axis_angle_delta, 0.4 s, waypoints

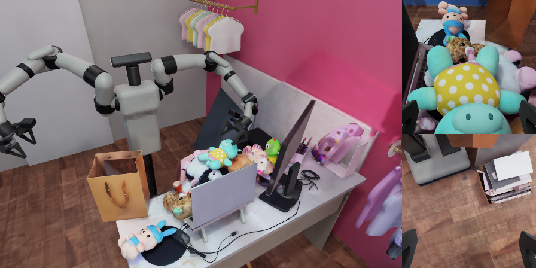R 127 -489 409, 14 38 -91, 94 -35 0, 89. L 391 306 357, 7 -85 -52, -100 -6 -3, 89. Base. Camera 1145 -239 1013, -73 39 -56, 47 88 0

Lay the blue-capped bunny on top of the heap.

right position: 0.0 0.0 -0.1; rotation: -1.00 0.02 -0.04 0.5
left position: 0.7 -2.0 3.5; rotation: 0.78 0.27 0.57 15.9; gripper: 9.0
base: 0.0 0.0 0.0
